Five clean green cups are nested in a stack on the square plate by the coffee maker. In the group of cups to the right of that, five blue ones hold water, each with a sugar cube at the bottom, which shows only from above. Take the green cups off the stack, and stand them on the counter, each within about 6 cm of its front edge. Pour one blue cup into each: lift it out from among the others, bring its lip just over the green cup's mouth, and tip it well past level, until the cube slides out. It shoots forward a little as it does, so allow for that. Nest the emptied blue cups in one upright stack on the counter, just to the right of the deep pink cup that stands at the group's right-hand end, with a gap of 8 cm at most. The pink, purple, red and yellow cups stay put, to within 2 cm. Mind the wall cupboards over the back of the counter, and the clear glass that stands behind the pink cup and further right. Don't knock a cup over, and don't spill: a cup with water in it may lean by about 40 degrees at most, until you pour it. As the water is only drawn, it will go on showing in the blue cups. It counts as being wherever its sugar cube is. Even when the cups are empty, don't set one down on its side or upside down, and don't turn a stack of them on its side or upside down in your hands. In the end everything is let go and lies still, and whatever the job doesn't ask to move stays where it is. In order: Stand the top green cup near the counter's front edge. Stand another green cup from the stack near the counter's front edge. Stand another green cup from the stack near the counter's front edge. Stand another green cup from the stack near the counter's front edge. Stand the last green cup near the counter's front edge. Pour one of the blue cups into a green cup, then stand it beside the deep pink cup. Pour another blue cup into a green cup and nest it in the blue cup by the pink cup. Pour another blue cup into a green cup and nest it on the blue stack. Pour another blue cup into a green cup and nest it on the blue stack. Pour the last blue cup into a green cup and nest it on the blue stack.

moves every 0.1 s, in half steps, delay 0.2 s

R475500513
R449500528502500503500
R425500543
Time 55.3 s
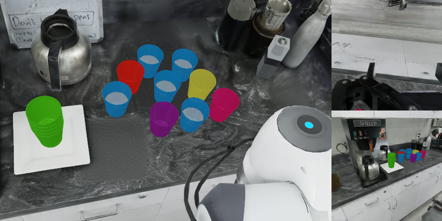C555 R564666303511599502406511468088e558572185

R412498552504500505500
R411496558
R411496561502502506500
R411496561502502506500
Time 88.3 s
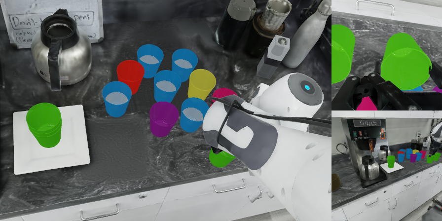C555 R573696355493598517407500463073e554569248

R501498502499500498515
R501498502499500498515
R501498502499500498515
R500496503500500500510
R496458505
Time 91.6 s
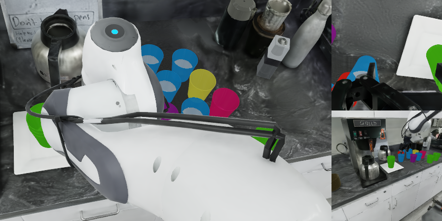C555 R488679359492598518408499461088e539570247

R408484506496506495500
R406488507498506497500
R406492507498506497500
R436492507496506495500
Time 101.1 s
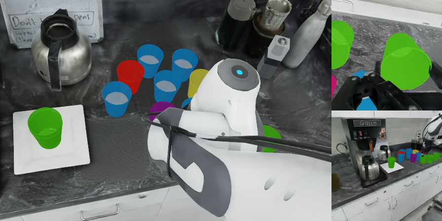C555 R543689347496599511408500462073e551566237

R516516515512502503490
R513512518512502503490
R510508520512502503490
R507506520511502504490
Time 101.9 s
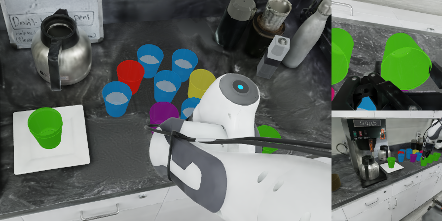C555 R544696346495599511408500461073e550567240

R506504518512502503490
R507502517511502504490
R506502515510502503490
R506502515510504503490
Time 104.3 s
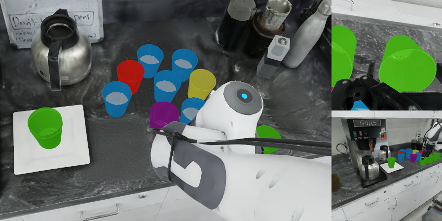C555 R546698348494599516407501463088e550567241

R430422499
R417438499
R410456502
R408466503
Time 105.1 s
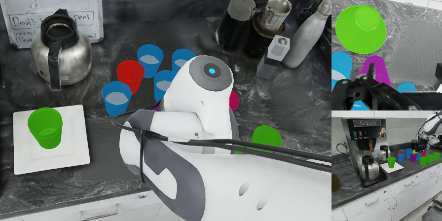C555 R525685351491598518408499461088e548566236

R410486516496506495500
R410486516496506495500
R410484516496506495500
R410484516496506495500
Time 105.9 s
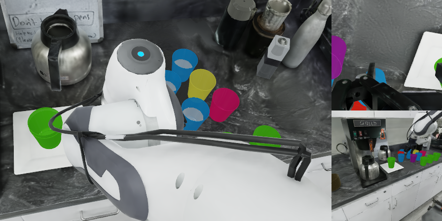C555 R497683353491598518408498460088e542568243

R410484519497506492500
R410482519498506494500
R408484520498506494500
R410484519498506494500
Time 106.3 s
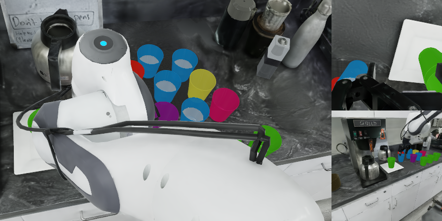C555 R483682355491598517408498460088e538570247

R410488519498506494500
R408492520498506494500
R436494517500506493500
R446506518498506491500
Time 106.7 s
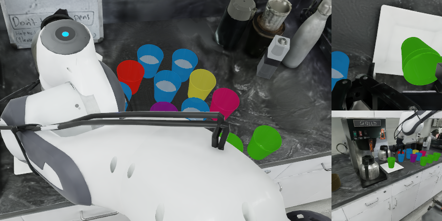C555 R469681357490598517408497460088e533573251

R456514515498506491500
R459518512500506493500
R471520511500506493500
R482520509500506493500
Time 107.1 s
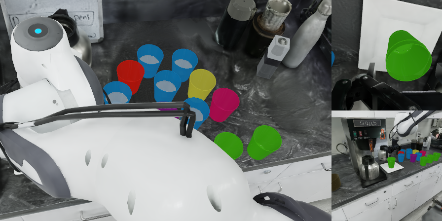C555 R461684358490598516408497461088e529576256

R492516509501506494500
R496510508504504495500
R497508510504504495500
R497506510504504495500
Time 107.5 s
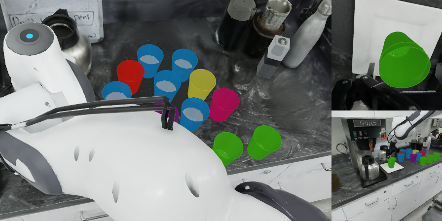C555 R458689358491599514408498461088e527579259

R496506508504506495500
R496506508505506496500
R496500508505506496500
R496494508505504496500
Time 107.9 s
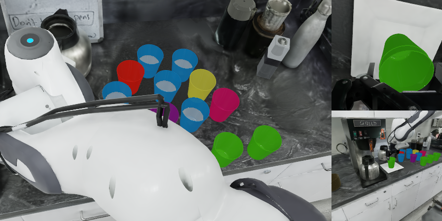C555 R458692358492599514408498461088e526580260

R498490507505504496500
R498488507505504496500
R499488506504504495500
R499488506504504495500
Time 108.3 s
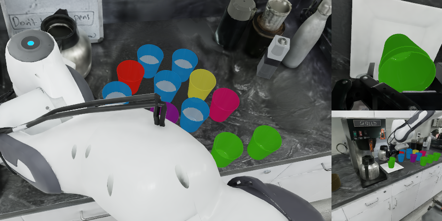C555 R458693358491599514408498461088e526580261

R498488504504504495500
R500490503
R503494500
R504496499
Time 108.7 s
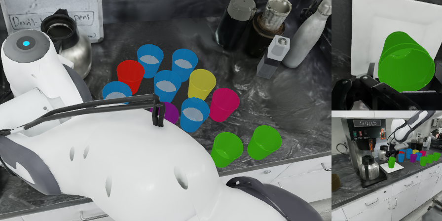C555 R457692359493598516408500462088e526580260

R506498498
R505498496
R503500498
hold
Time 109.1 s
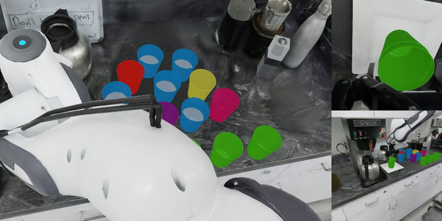C555 R457692360494598517407501463088e525580260

hold
hold
R499498498500500500460
R499500498500500500460
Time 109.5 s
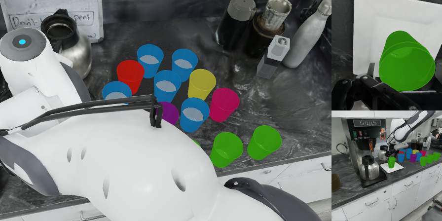C555 R458692359494598516407501463088e525580260

R499500498500500500460
R502500499498500501460
R500502497498500501460
R500502497498500501460
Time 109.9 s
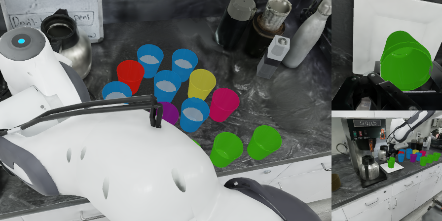C555 R458691359494598517407501463074e525580260

R500502497498500501460
hold
hold
hold
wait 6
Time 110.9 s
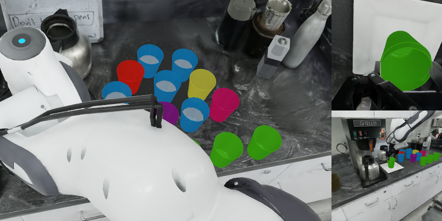C555 R458691359494598516407501463074e525580260

R498486501
R495468506
R495440506
R494412509
R494392509
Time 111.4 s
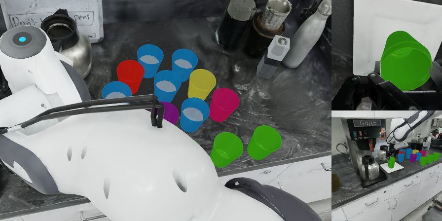C555 R458691359494599515407500464074e526580260

R496384508
R501386504
R507392502
R532422493
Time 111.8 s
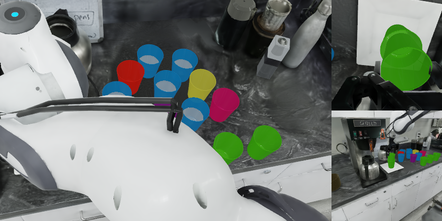C555 R457678359495599515407500464074e527577257

R558448487
R577480480
R590500474
R592512470
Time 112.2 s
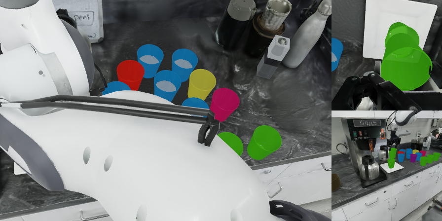C555 R462668358494599515407500464074e531574252

R590516471507498502490
R589518472508498504490
R589518472510498503490
R589516472510498503490
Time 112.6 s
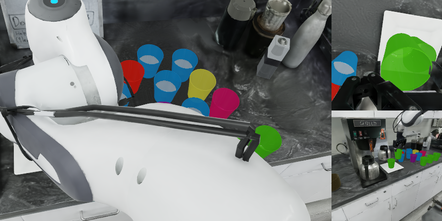C555 R475671354496599512407500464074e536571247

R587514473511498504490
R587514473509496506490
R588514475509496506490
R588514478510498503490
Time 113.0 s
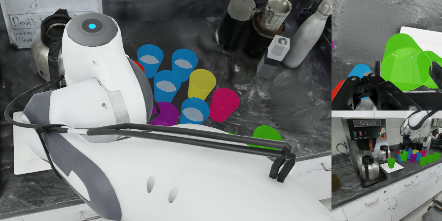C555 R488676350496599512407501464074e540568242

R588514478510498503490
R583518478510498503490
R582520480510498503490
R577528480511498504490
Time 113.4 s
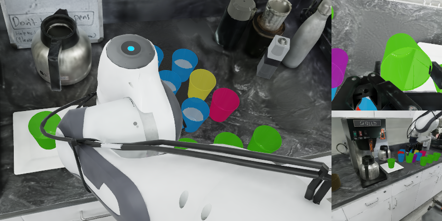C555 R501680346496599512407500464074e544567237

R570530483511496504490
R550522490510496503490
R535522497510498503490
R522520503510498503490
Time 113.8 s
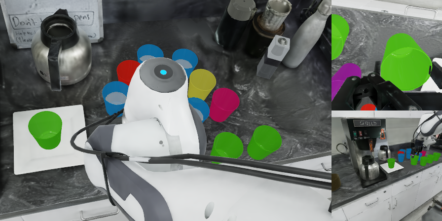C555 R512687342495599512407500464074e547566235

R516520505510498503490
R514520509510498503490
R512516513510498503490
R509514518510498503490
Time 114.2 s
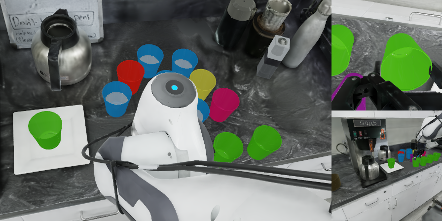C555 R516691339495599512407499464074e547566234

R505514521508498501490
R504514522510498500490
R502514523510498500490
R501516522508498501490
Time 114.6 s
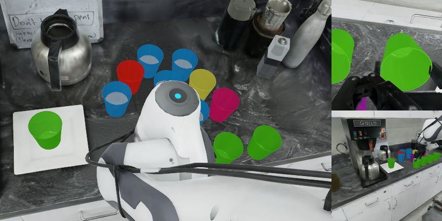C555 R517694338494599513407499464074e547566235

R503510520508498501490
R501504522508498501490
R501498522508498501490
R501498522508498501490
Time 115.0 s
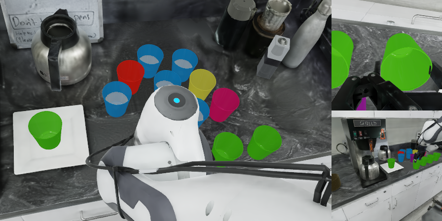C555 R517697339494599513407499464074e546566237

R501498522508498501490
R501498522508498501490
R502500516507498500490
R501498512
R501498504
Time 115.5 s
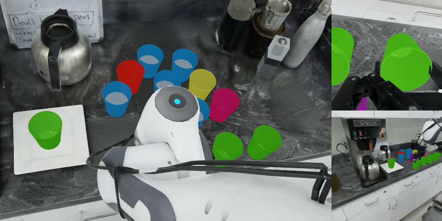C555 R517697340494599515407500463073e546566237

hold
hold
hold
hold
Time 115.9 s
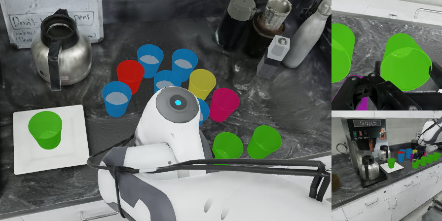C555 R517697341493598516407500463073e546567238

R502498499500498500515
R502498499500498500515
R502498499500500500515
R499498498500500500509
R497470500
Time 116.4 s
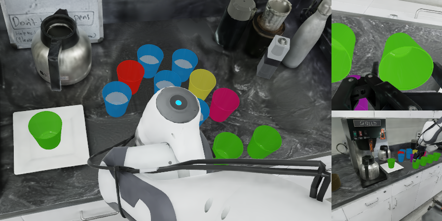C555 R517697341494598516407500463083e546567238

R494442499
R472426506
R450422510
R426436515
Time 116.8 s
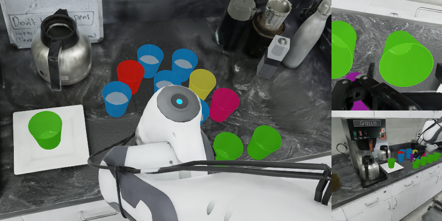C555 R517694342493598518408501462088e547566237

R411456518494504499500
R405476523494504499500
R403488527493506498500
R402498532493506498500
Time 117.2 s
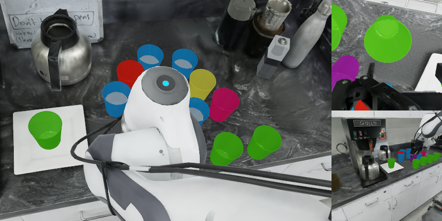C555 R508685344492598519408500460088e546566234

R402504535493506498500
R401506538493506498500
R401506538493506498500
R398504537493506498500
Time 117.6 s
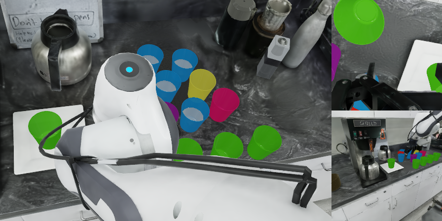C555 R494683347492598519408500460088e543567238

R398504537493506498500
R398504537493506498500
R398504537495506496500
R398508537495506496500
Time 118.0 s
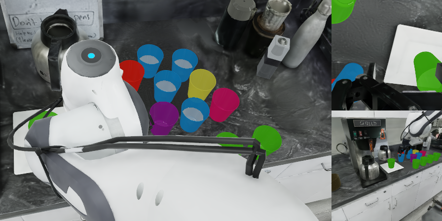C555 R481682351492598519408500460088e538569245

R397512536495506496500
R424514529493506498500
R435526526493508498500
R445534523493508498500
